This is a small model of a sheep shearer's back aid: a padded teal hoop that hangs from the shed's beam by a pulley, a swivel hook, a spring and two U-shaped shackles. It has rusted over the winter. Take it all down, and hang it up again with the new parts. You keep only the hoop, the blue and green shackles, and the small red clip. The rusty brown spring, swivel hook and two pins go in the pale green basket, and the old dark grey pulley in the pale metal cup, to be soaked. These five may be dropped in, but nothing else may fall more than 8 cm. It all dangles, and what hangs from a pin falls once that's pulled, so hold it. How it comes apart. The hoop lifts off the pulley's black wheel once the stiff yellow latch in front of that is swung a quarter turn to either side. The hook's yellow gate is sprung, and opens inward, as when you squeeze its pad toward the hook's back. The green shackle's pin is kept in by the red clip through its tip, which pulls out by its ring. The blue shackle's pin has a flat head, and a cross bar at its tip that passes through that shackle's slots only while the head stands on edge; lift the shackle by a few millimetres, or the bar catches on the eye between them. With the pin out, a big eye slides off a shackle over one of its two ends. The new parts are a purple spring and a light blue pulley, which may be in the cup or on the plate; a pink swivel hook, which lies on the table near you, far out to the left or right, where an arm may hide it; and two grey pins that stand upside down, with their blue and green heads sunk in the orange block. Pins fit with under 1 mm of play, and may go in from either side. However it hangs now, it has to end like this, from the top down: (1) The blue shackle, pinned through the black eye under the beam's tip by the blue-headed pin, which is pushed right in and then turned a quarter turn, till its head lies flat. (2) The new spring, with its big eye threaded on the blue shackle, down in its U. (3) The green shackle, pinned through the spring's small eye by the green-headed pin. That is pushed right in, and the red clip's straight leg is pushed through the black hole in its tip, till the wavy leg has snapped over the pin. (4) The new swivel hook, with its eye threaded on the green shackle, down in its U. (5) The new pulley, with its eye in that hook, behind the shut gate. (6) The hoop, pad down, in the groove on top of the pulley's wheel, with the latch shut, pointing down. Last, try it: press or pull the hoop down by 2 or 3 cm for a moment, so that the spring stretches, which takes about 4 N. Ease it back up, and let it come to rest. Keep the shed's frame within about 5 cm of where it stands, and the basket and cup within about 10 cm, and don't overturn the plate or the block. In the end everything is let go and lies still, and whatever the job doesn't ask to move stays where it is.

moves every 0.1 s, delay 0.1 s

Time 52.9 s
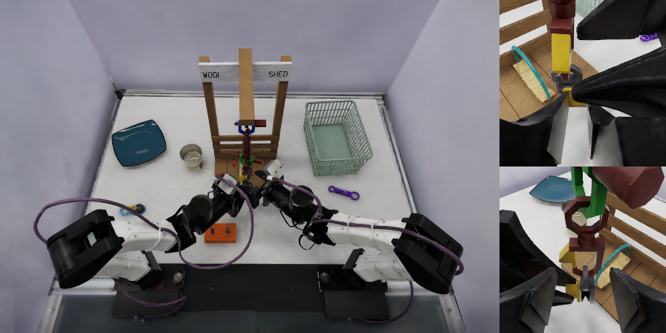C559 R501695355428507569569497572057 L499711353566512574575491435018

R495484508504501504500
R496485507504501504500
R496484506504501504500
R495484505504501504500
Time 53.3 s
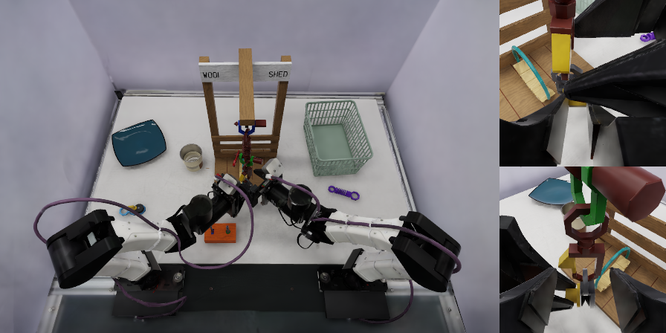C559 R500695355429506570570497572057 L499711353566512574575491435018

R495485505504501504500
R496486505503501503500
R498491504502501502500
R499496502
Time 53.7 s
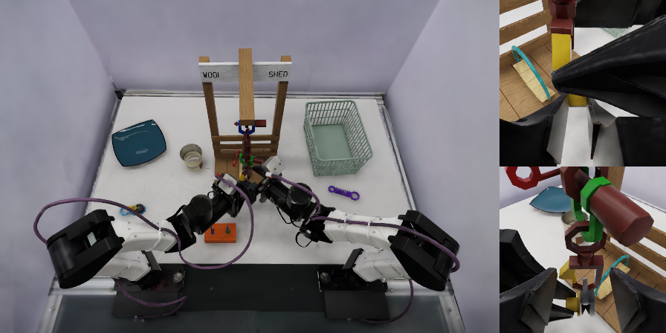C559 R499691357429502570570498571057 L499711353566512574575491435018

hold
R500502500
R501502500
hold
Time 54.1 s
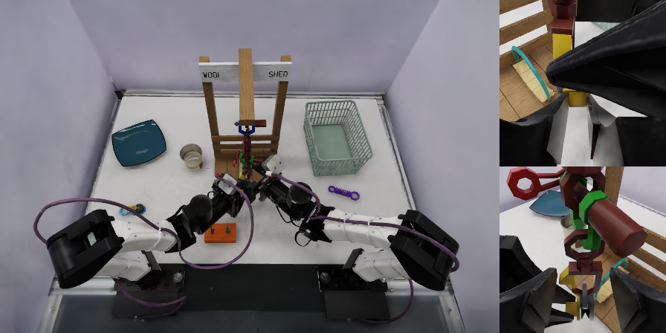C559 R499690357429501571571498571057 L499711353566512574575491435018

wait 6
R500502499500500500460
R500501499500499500460
R500502499500500500460
R500502499499500500468
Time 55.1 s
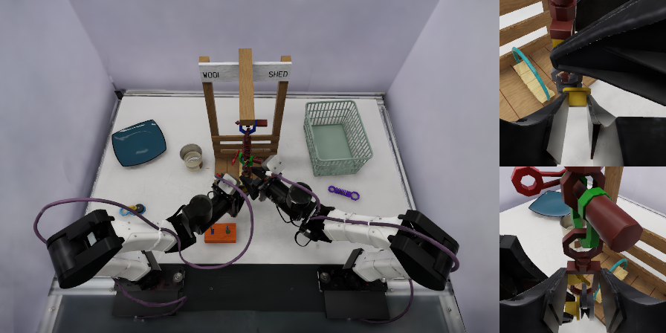C559 R499690357429501571571497571033 L499710353566512574575491435018

R500502499499499500468
R500502500499499500468
hold
hold
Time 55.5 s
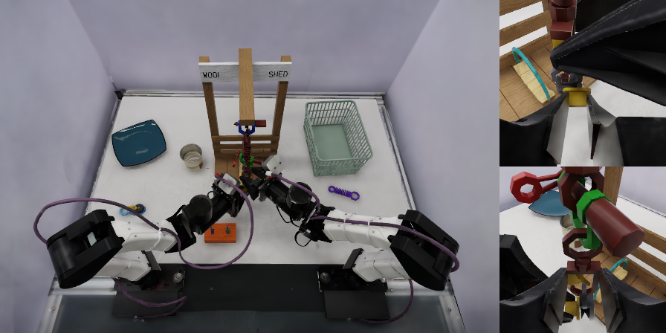C559 R499691357429501571571497571033 L499710353566512574575491435018

hold
hold
hold
hold
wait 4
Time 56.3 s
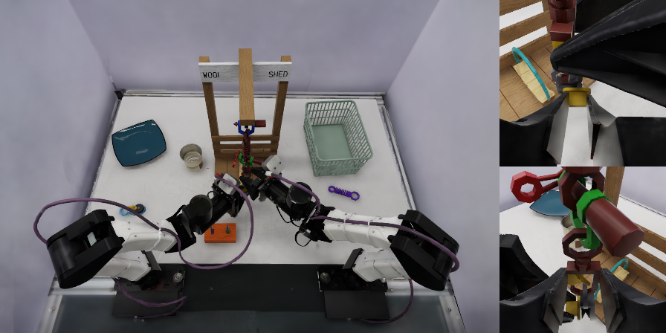C559 R499691357429501570570497571033 L499710353566512574575491435018

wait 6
L499501499
hold
L498498498
L497496498
L497494497
L497491497
L498492497
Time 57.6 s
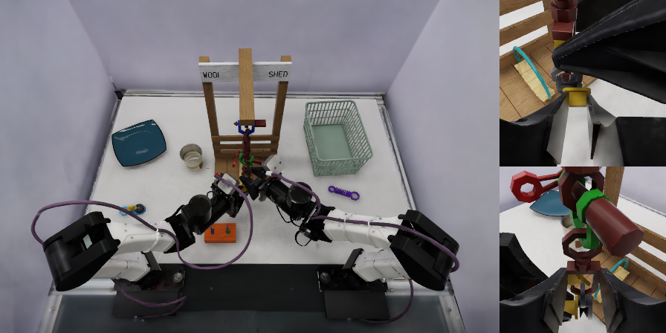C559 R499691357429501570570498571033 L498709353566512574575491435018

L499492497
L500493498
L501493498
L502493499
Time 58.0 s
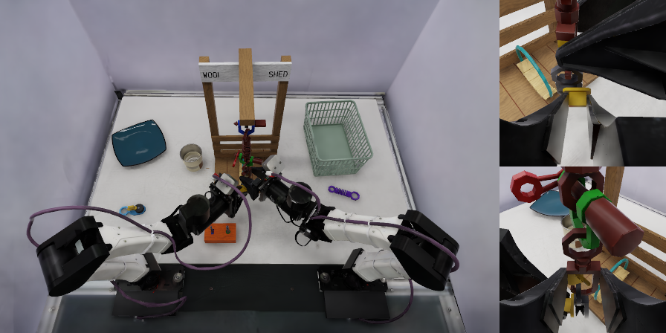C559 R499691357429501570570498571033 L497709352566514574575492435018

L503492500
L503492500
L503492500
L503492500
L503492500
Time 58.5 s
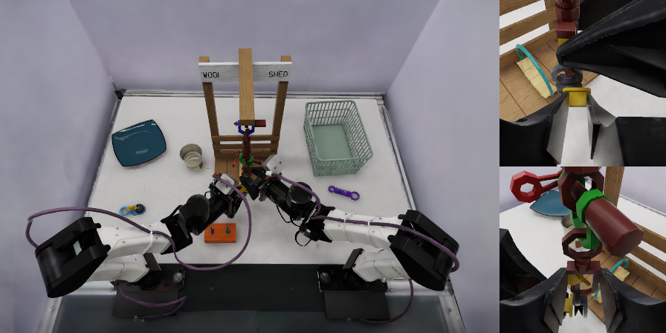C559 R499691357429501570570498571033 L497709352566514574575492435018

L504493500
L504493501
L503493501
L501495502
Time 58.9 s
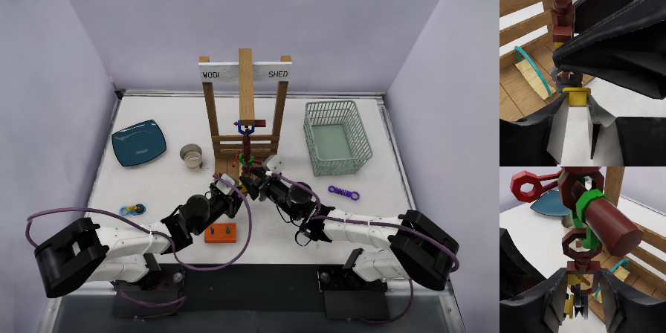C559 R499691357429501570570498571033 L498708352566513574575491434018

L500498501
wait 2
L498500500
L498500499
L496500498500500501490
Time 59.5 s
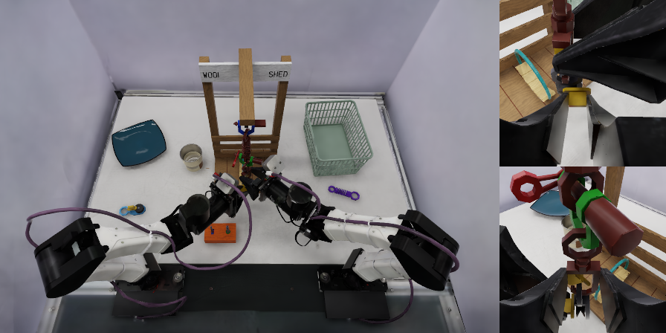C559 R499691357429501570570498571033 L498707352566512574575491434018

L494500496
L491502493
L490502491
L489502490
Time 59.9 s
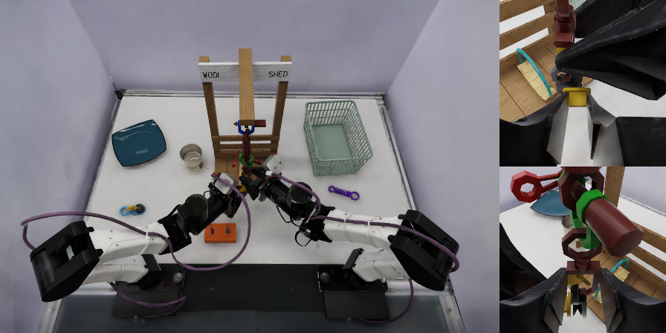C559 R499691357429501570570498571033 L496706351566513574575492434018

L489504489
L490505490
L491504492
L493507494
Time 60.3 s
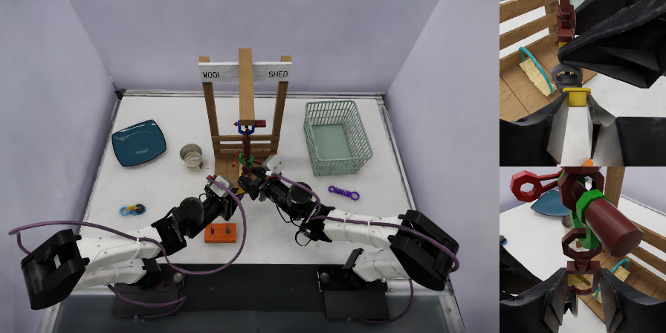C559 R499691357429501570570498571033 L494704348567512574575491434018

L493509495
L495510496
L495511496
L496511497
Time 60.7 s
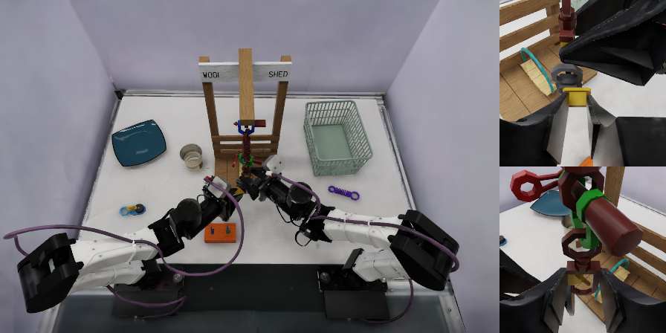C559 R499691357429501570570498571033 L494703348567511574575491434018

L496512497
L496512497
L496512497
L497511497
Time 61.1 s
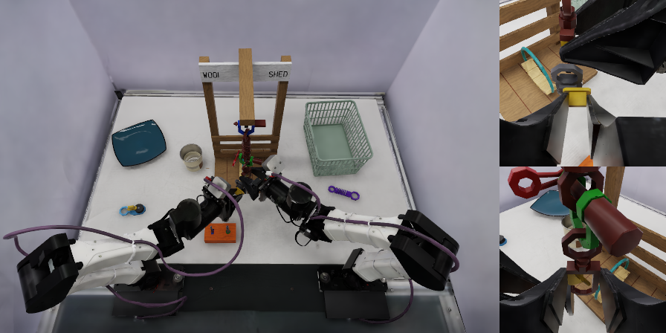C559 R499691357429502570570498571032 L493704347566512574575492434018

L498507498
L499502500
hold
hold
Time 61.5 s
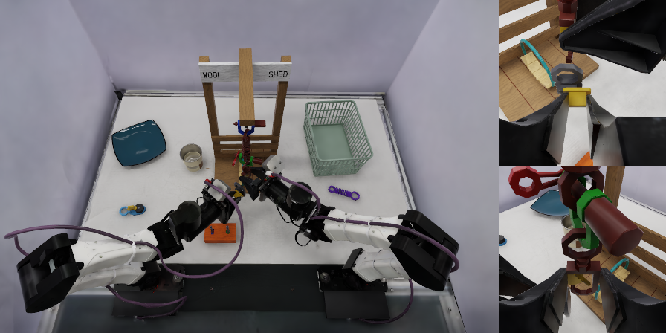C559 R499691357429502570570498571032 L493706347566513574575492434018

hold
hold
hold
hold
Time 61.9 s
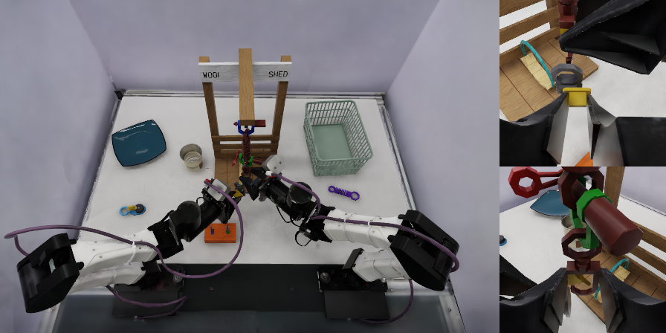C559 R499691357429502570570498571032 L493706347566513574575492434018

L494504495
L488508489499499501490
R500500499 L485506484499500500490
R499500498 L485502482500500500490
R498500497500497500490 L490504487
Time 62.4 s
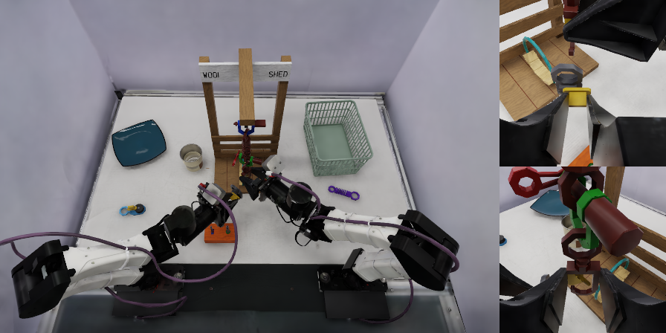C559 R499691357429502570570498571032 L489704343567508574574491434018

R497500496500495500490 L494511493497499504490
R497500495500491500490 L497515498496499505490
R497500495500487500490 L498517499496499506490
R498500494501483500490 L499514498496500505490
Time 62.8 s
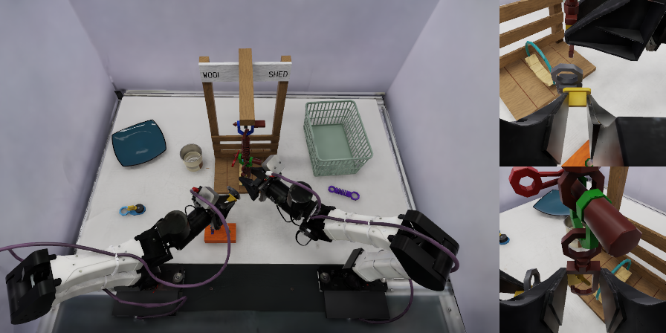C559 R499691357426502567567498574032 L488703342567507574574490434018

R497499492501478500490 L498512498497500504490
R496499490500474500490 L499510498497500504490
R495499489500471500490 L500507498498500502490
R494499488500469500490 L500504499
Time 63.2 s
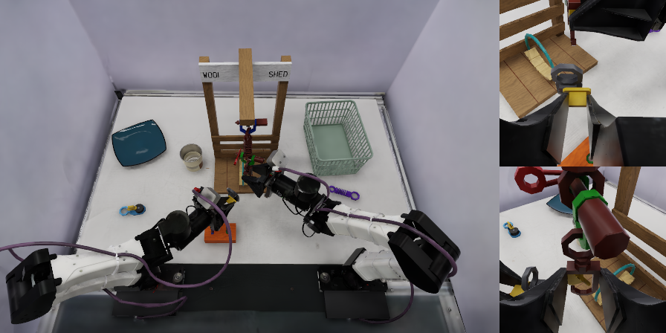C559 R501691358416501554554498584032 L487706341566511574575491434018

R493499489500467500490
R493499489500469499490
R494499489499470499490
R494499489499474499490
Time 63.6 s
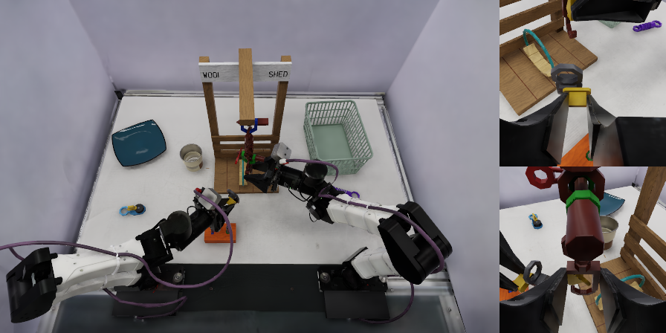C559 R500691359405500532532498595032 L488707341566512574575491434018

R495499491499478499490
R496499492499483500490
R497499494498487500490
R498499495498491500490
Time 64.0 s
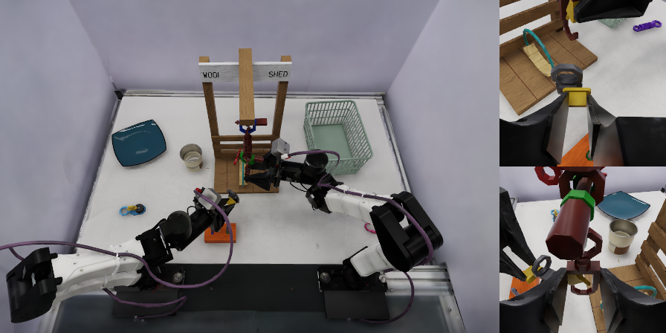C559 R499691358401500516516497599032 L488707341566512574575491434018

R499499497498494499490 L500498501
R499499498498496499490 L500498501
R499499499498498499490 L500498500
L501498500
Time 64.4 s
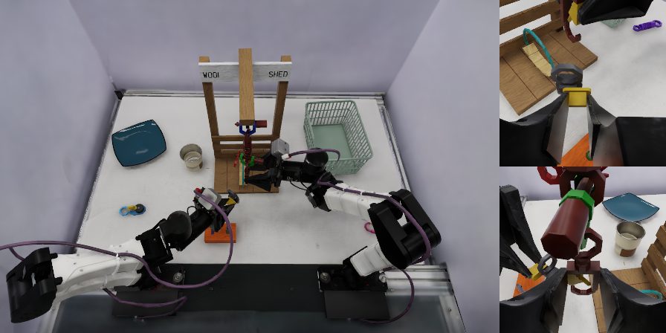C559 R499691357401500512512497599032 L488707341566512574575491434018

L501498500
hold
L500498500
L501498500
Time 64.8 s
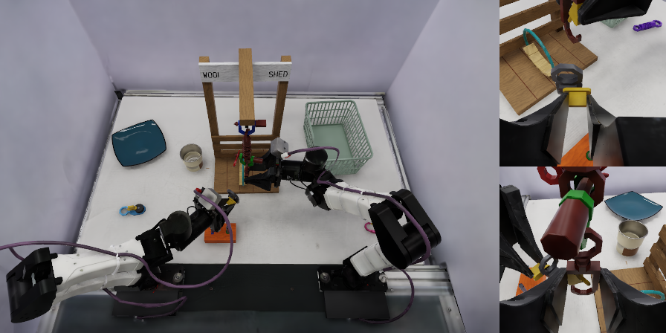C559 R499691357401501511511499599032 L487707341566512574575491434018

L501498500
hold
hold
hold
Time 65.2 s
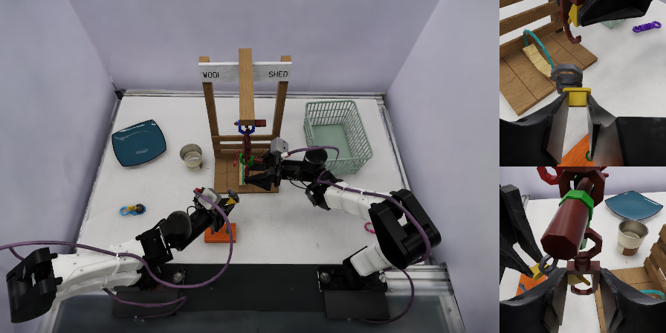C559 R499691357401502511511499599032 L488707341566511574575491434018

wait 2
R500499501500500501524 L493506508498497505490
R500499501500500501524 L487512515497494510490
R500499501500500501523 L478509533494489514490
R500496500 L472504546491485517490
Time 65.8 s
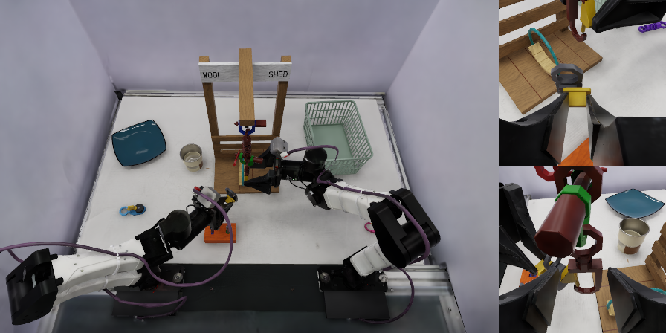C559 R499692358401503512512502599055 L484709345561516578579493439018

R501493499503499501500 L467494559489483517490
R502494498503499501500 L464490562487484516490
R507494498503499501500 L460493562484485514490
R511494497503499501500 L458495561481486511490
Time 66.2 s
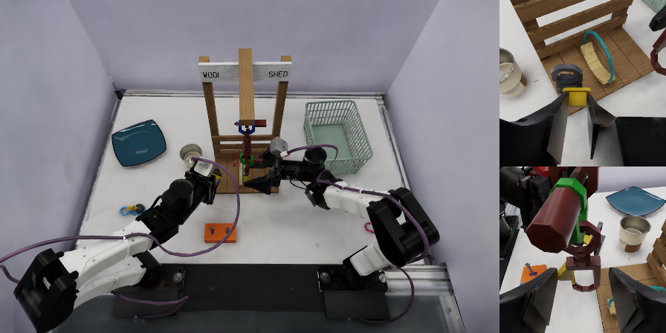C559 R499692358401503511511502599055 L471706367537531587592499461018

R515494496503499501500 L460495555481489508490
R518494494503499501500 L463492550483491504490
R519497492 L469494539485494502490
R520499492 L474497531487495500490
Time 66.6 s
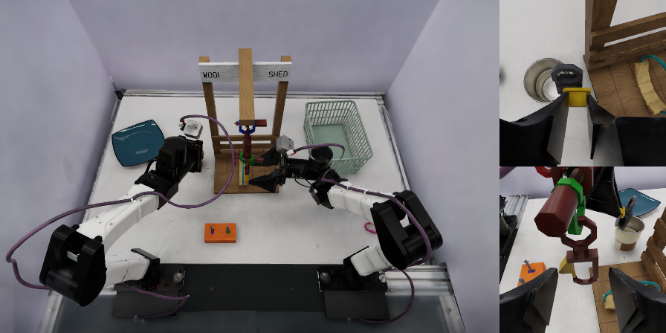C559 R504691359401502512512501599055 L457704387520546587598498478018

R516500492 L482500519489498500490
R513501492 L487500512491499500490
R507500492 L494499504494501500490
R504501492 L499497500496502500490
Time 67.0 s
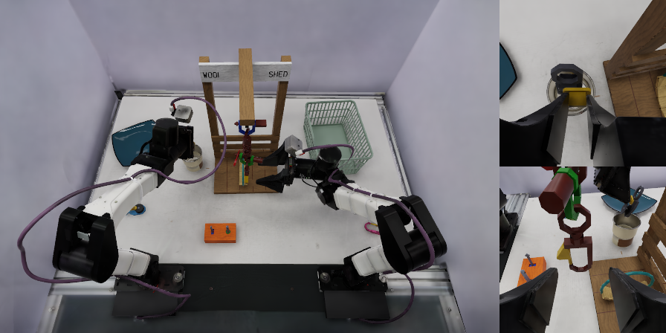C559 R509691359401501512512500599055 L451705392516553583599496484018

R502500493 L501496498497502500490
R502500493 L502495499498502500490
R502500494 L501494500
R502500494 L502493500
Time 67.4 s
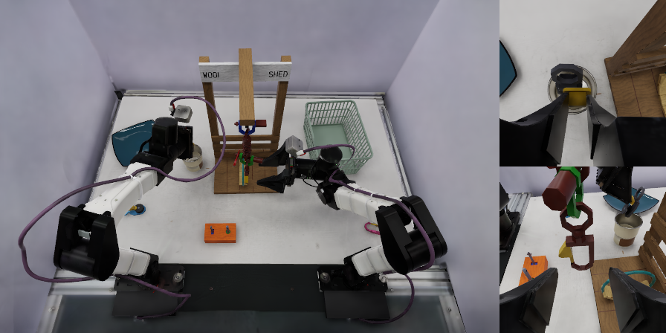C559 R509691358401501511511501599055 L451705392516554582599496483018

R501500495 L501494501
R501500498 L500497500
hold
L499502499
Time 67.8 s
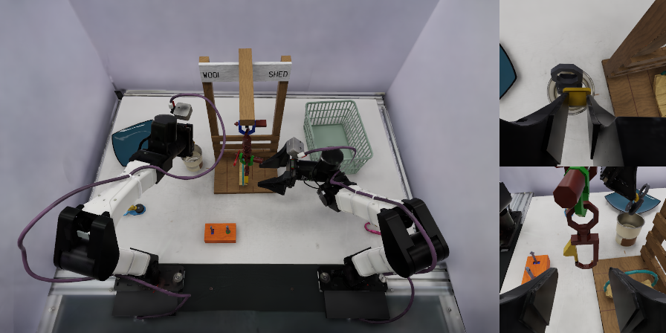C559 R509690357401501511511500599055 L451704392517555582598496482018

hold
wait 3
L501501503
L501502505502500499490
L501506506
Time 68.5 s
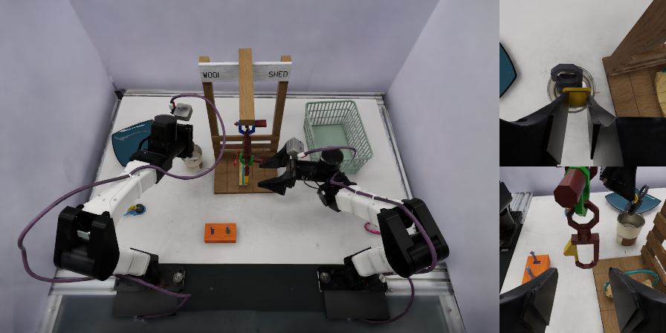C559 R509691357401501511511500599055 L451705392517556581598496482018

L501508508
L502512508503500499490
L502519507
L501523504
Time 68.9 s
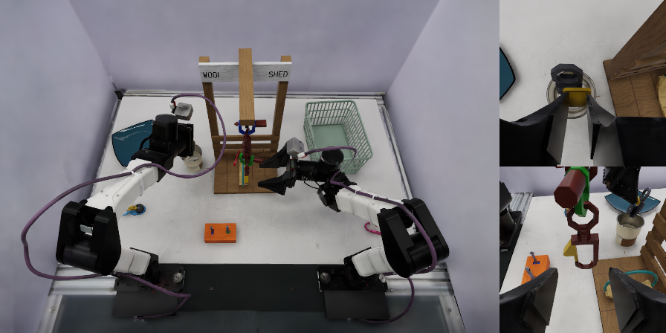C559 R509690357401501511511500599055 L452706394518554582598496482018

L500524501
L500521500
L500517499501500500490
L500513499
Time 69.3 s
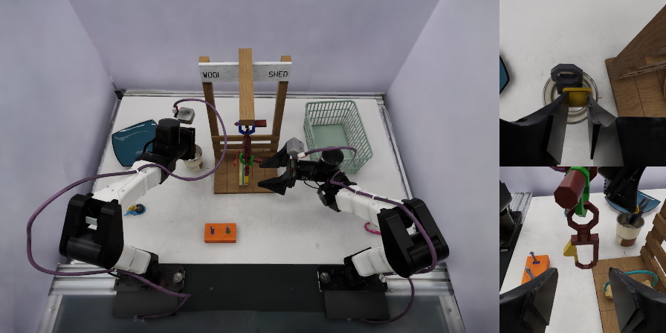C559 R509690357401501511511500599055 L452712395517555582598496482018

L500512498
L500510498
L500509497
L500509497
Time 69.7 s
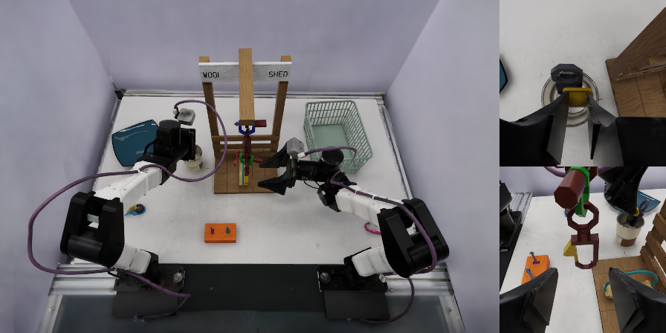C559 R509690357401501511511500599055 L452713395518555582598496482018

L500508497
L500509496
L500508497
L500504498
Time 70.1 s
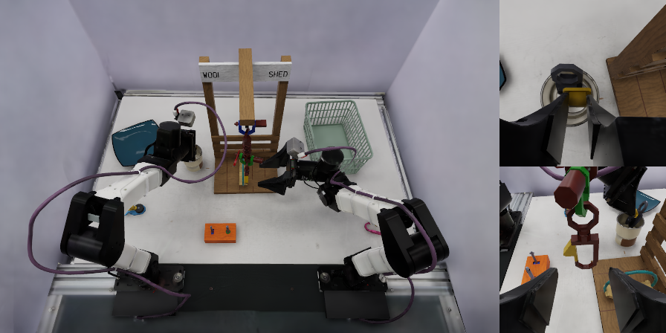C559 R509690357401501511511500599055 L452715394517555582598496482018

hold
hold
hold
hold
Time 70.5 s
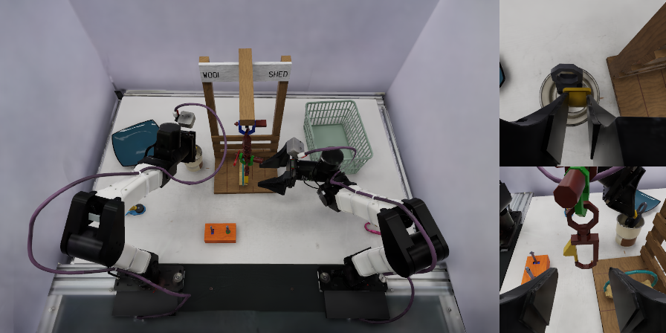C559 R509690357401501511511500599055 L452715394518554582598496482018

hold
hold
R505484498497506498478 L499500500499500500516
R510469496494511496478 L499500500499500500516
R515442493498515497484 L500500500499500500515
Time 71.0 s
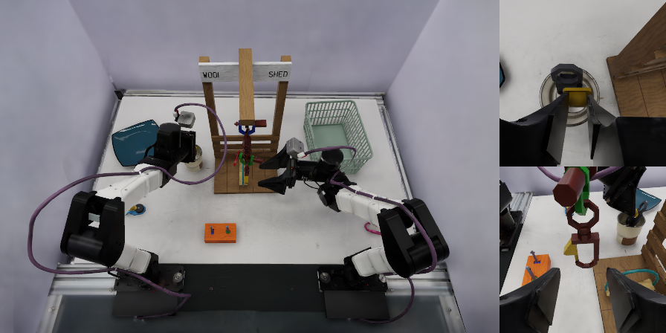C559 R510690356401503512513503599035 L452715394518554582598496482032

R517419492505516500500
R511438497504513500500 L500500499
R506471501499509499500 L500500498
R502502505493506497500 L499498497
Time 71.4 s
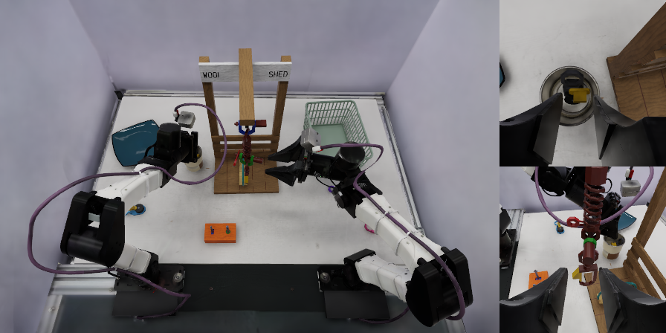C559 R514667352403498523523493597034 L452715394518554582598496482033

R499510506493504497500 L499495496498500501500
R499503504496503498500 L499489495
R499497502 L499482494
R499496501 L499471497
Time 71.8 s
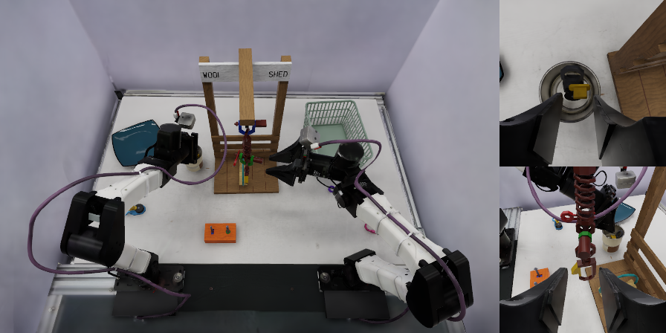C559 R515671354404503526526500596034 L451717393517558580598496482033

R499493501 L499463499
R499491500 L499462499503500499500
R499492499503499501500 L499467498
R499495498 L499475497
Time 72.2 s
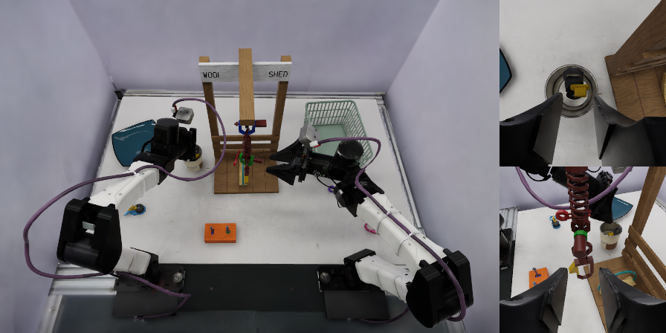C559 R515670354404504528528500596034 L451708393517556581598496482033

R499497498 L500479498501500500500
R499498498 L500484498
R499498498 L500486499
R499498498 L500486500
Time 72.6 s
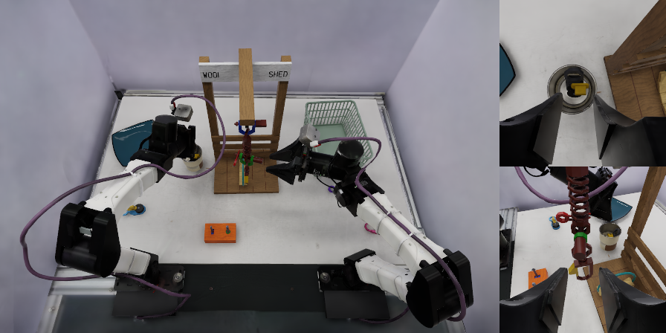C559 R515670354404504528528500596034 L451706392517557581598496482033

R500498499 L500486501
R500498500 L500485501
R500498500 L500485502503500499500
L500486502503500499500
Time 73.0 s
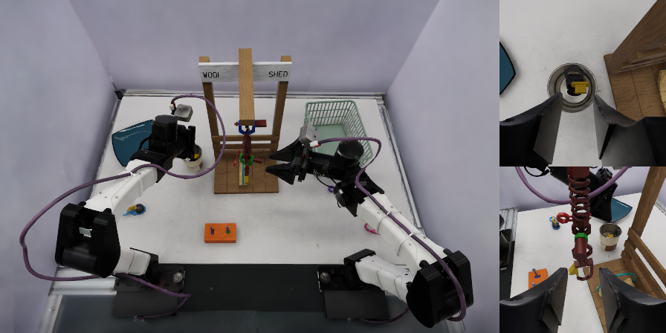C559 R515670354404503528528499596034 L451705392517556581598496482033

L500491501
L501497500
L501502499
L500503499
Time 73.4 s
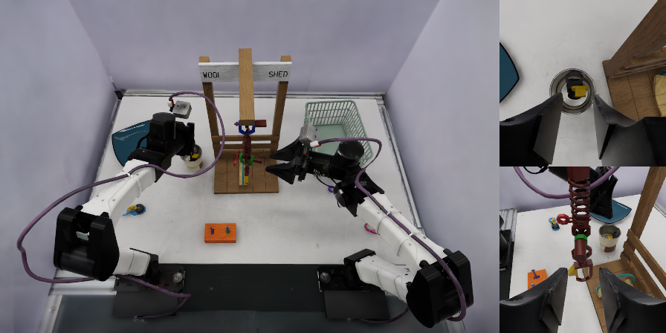C559 R514669354404503528528498596034 L451702392518554582598496482033

L500502500
hold
L501502500
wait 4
R500499500
R499498500500501501500
R498498501501501502500
R497498501501502503500
R493500502501502503500
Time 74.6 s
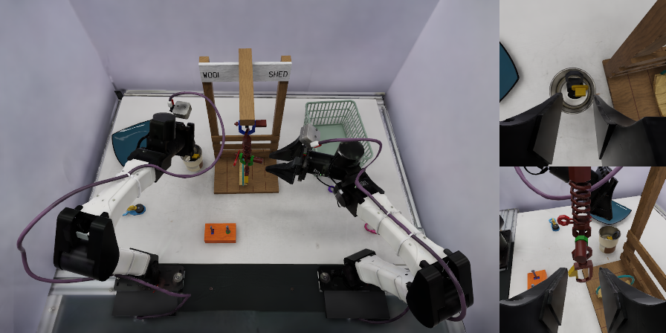C559 R514668354404501527527496596034 L451702392518554582598496482033

R489503503499503503500
R483507506497503502500
R479511509495503501500
R480513512494503500500
